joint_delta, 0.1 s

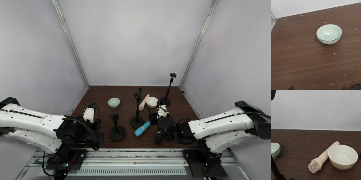R joints 84 76 35 21 71 24, 190 -117 219, 97 20 -11, 20 -98 -7, 60. L joints -93 67 47 -76 -66 -87, 146 242 199, 91 0 -41, -7 -99 -16, 55. Camera -187 11 670, 79 -2 -62, -1 -100 2

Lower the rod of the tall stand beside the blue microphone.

R544549537571562431499 L421524441480452368499
